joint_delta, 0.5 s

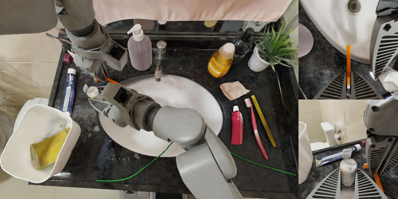R joints -77 6 -29 -91 -22 -33 42, 517 242 38, 38 78 -50, 90 -44 1, 31. L joints -2 31 113 -65 -8 10 -68, 591 228 21, 0 7 -100, -92 40 3, 8. Camera 332 44 550, 33 5 -94, 5 -100 -4

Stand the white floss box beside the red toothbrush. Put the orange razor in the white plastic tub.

R344419575250500474522494 L409524546427471473478494
